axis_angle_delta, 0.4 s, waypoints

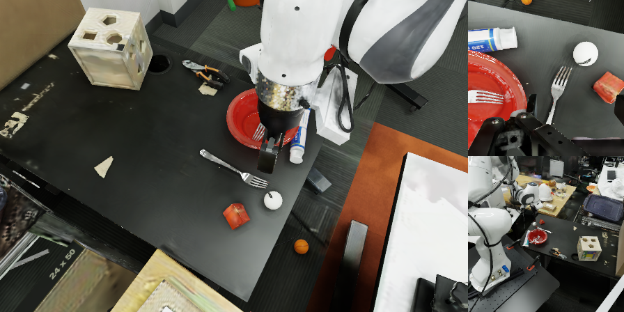R 530 249 140, 7 7 -100, 85 52 9, 81. Camera 766 409 653, -30 -35 -89, -76 66 0

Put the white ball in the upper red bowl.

position: 3.2 5.5 -1.3; rotation: -0.20 0.26 -0.95 16.8; gripper: 8.0
